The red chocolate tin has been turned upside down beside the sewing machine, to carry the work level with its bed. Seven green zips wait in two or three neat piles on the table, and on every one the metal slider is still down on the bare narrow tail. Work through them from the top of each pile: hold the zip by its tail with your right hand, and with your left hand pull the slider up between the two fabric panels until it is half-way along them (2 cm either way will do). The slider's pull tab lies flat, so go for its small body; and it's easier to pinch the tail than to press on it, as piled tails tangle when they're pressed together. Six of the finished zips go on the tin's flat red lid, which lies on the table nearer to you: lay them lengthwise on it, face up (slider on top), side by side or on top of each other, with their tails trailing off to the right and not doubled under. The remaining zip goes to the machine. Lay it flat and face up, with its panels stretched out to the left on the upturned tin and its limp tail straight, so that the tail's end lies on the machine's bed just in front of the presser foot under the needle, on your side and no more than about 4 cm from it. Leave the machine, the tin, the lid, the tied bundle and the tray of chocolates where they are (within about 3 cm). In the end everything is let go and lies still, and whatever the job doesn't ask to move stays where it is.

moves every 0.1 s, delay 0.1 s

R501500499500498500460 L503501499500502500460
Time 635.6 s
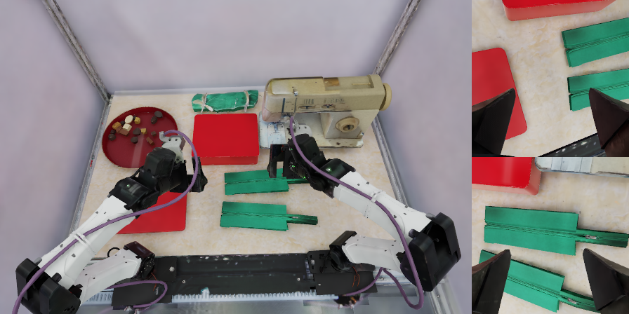C560 R525705356471567568596525516089 L459702347533569564594473480090

R502501497501497500460 L507501499501504501460
R504502493502492499463 L516503497501509502460
R506503490504488498490 L524505495502513503471
R508500488507483499494 L535506494504519503475
R507500486508479499500 L541505495507522502488
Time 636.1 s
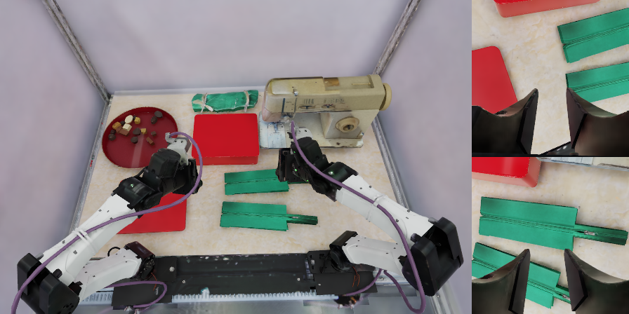C560 R527708352467568566595523523042 L464705345537571560593476472023

R506499486510476500500 L545503496508524501500
R504498486510475500500 L547502497509526501500
R502499486511473501500 L549500497510526500500
R501499485511473501500 L550499497510527499500
R501499484511472501500 L551497497511527498500
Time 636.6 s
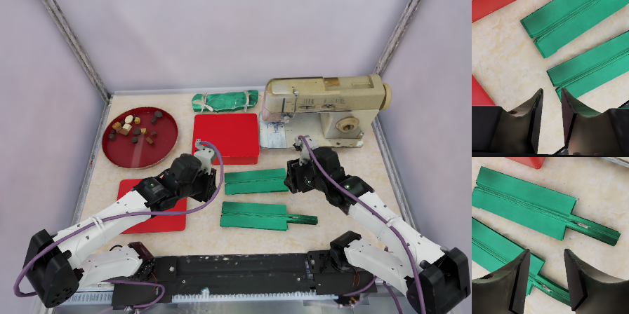C560 R533711345453564561587519546042 L479710339550571549581482445022

R501499483511471502500 L551497497511527497500
R501499482510471502500 L552494497511527496500
R502503479509470502500 L553492497512528495500
R501504476508469502500 L555489498512528493500
R501504474508469503500 L558485499512528492500
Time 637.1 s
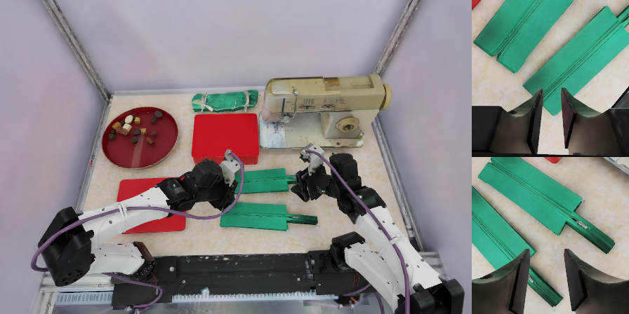C560 R537711341439557555573514567042 L492716335560572536563486424022

R501505473507468503500 L559483499512529491500
R500504471508468504500 L560483498512529490500
R500504470507467506500 L559484496512529490500
R499504469507467507500 L558485494512529490500
R499502470507467508500 L558485493511530490500
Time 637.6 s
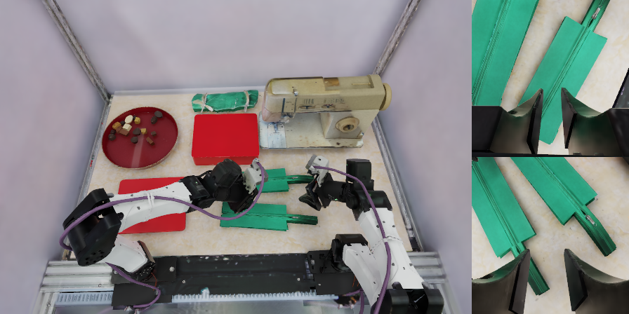C560 R543715334426554540552509585042 L508719331570568520536490407022

R498496471509467509500 L558486493511530489500
R498492476511469510500 L555489493510528489500
R497491479512473511500 L549492493509526489500
R495491483511479510500 L540491493508521490500
R494493488510484509500 L532492496507517490500
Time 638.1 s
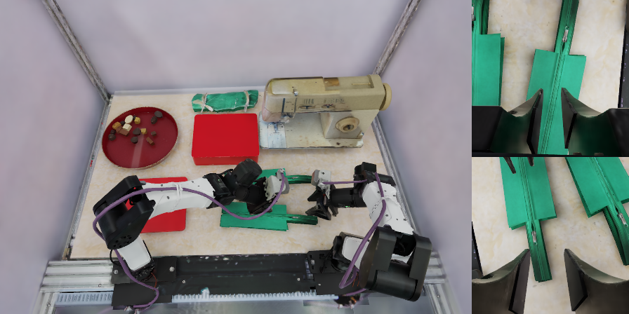C560 R547722324414550512520510598042 L523724327576565501505495400022

R494493494509489508500 L527492497506513491500
R495496497506493508500 L524493498505510491500
R495498497503496507500 L522493499504509491500
R495498497502497507500 L521492499504508491500
R494496495500498506500 L519489499504507492500
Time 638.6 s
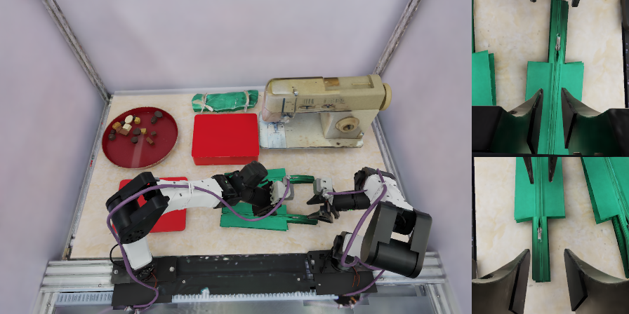C560 R547724324412548507509502600042 L527727326577563496497496400022

R494498495499500506500 L517490499503506493500
R494499495498501506500 L515492499503505493500
R494502495498501506500 L515494499503505493500
R494501497498501506500 L514494499503504493500
R494498499499501505500 L513494498502504494500
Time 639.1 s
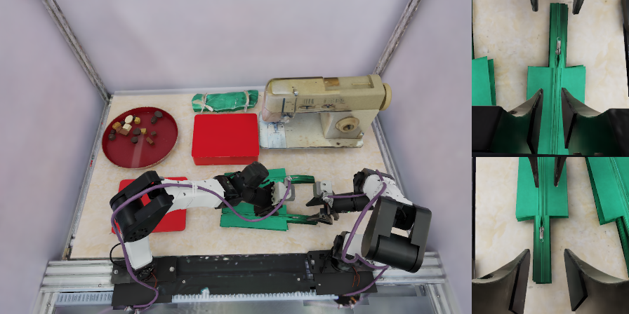C560 R547726323412547506507501600042 L528728326579562495495498400022

R495495499499501505500 L511493497502504495500
R495494499499501505500 L510494496501504496500
R495494498498502505500 L509494496501504496500
R494494498498501505500 L509494496501504496500
R494494497498501505500 L509493497501504496500
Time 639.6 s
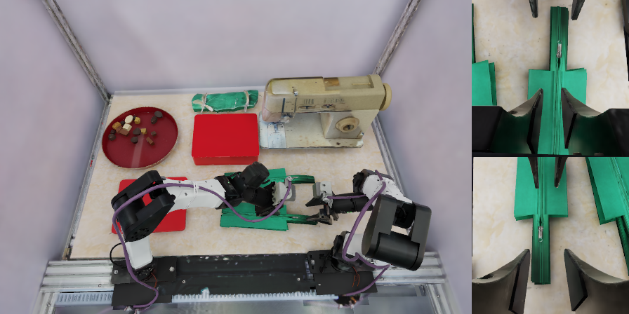C560 R547727323412546506507500600042 L529728326579561495494498400022

R495495497497501505500 L507494499501503496500
R497496497497501503500 L505494500501501497500
R498497497498501502500 L504495502
R499498498 L502496502
L501498501
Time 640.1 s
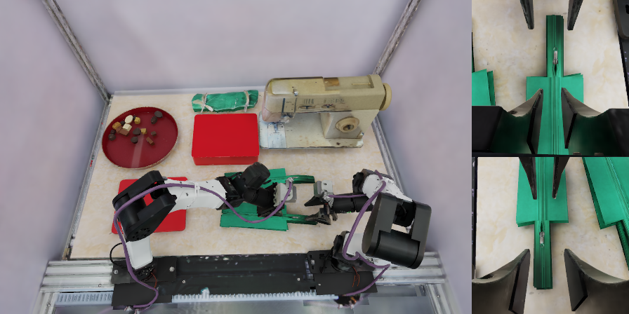C560 R545725323410542506508503600042 L531727325581558493491499400022

L500498501
hold
hold
hold
hold
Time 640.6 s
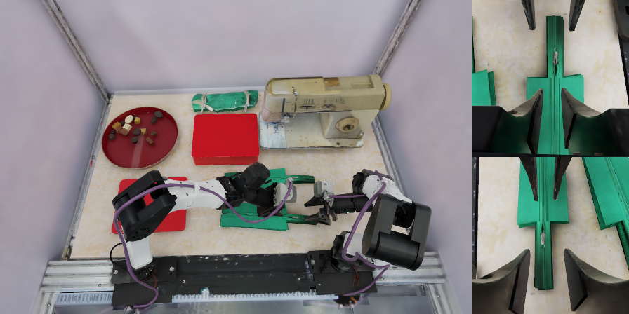C560 R545725322410542506508502600042 L531727325581558493491499400022

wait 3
R499504498500499501500 L512501498500500499500
R497506497 L523502496500500498500
R497506497 L523503496
R497509500501499502500 L522510497500499498500
R497510502 L516513499
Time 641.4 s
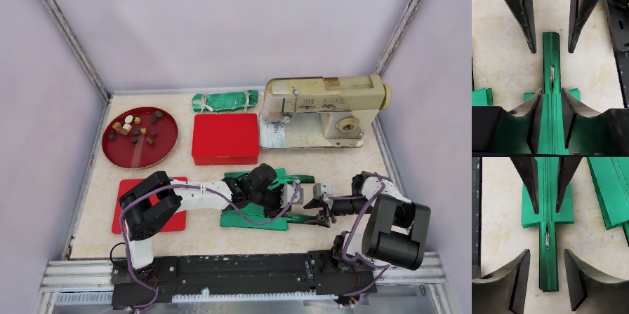C560 R545726321409542506508504600042 L537726323583555491489500401022

R497511502502499502500 L516512502499498499500
R497510503503499502500 L516510501500498498500
R498508504504499502500 L514508502
R498508504503499502500 L508508502
R499509504503499501500 L505509503
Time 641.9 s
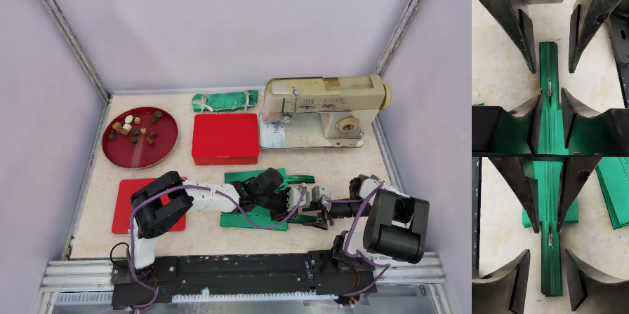C560 R544730320409540505508505600042 L543729322584554490488500401022

R499510504503499501500 L502510504
R500509504503499501500 L501510504
R500507504503499501500 L500511503
R500506505503499501500 L499511502499497501500
R500504504503499501500 L499510502499497501500
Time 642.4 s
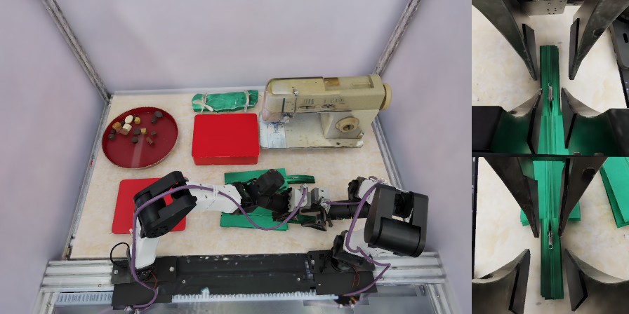C560 R544732320409540505508505600042 L544729322585553490488501401022

R499503504 L498510502499498502500
R499502503 L497511501499498502500
R499501503 L497511501499498503500
R499501502 L497511501499498503500
L497510501499498502500
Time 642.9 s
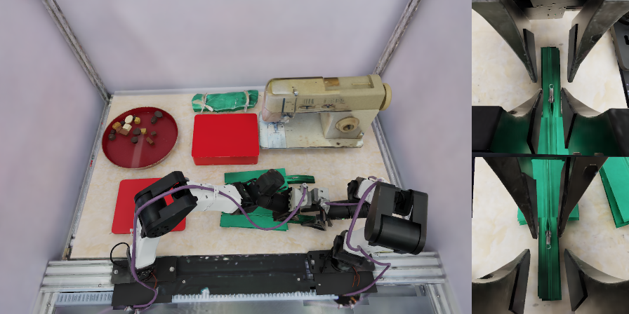C560 R544733321408540506507503600042 L544730322585552491489501401022

L497507501
L498504500
L498503500
L497503499
L497503499
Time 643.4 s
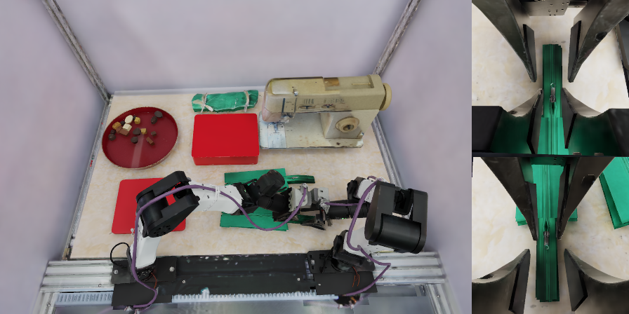C560 R544733321408540506507502600042 L544731323585553492491500400022

L497503499
hold
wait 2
L498500500500500500494
L498500500500500500494
L498502500
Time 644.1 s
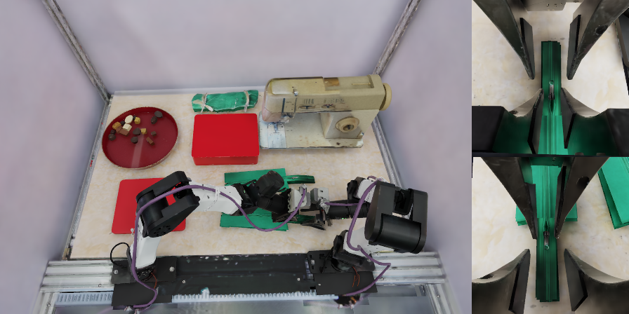C560 R544733321408540506507502600042 L543732322584554492491500400019

L499502501
L500501502
L501501502
L501501501
hold
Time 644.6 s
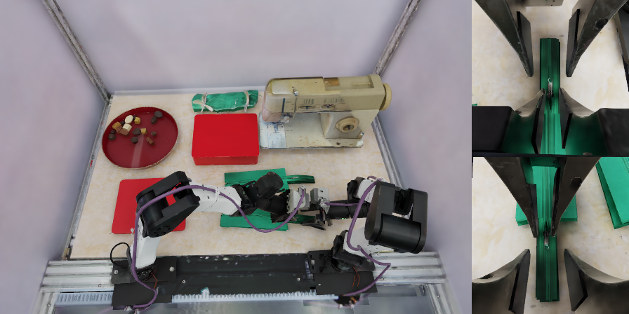C560 R544733321408540506507502600042 L543733322584553492491500400017

L500502501
L500502501
L500502501
L500502500
hold
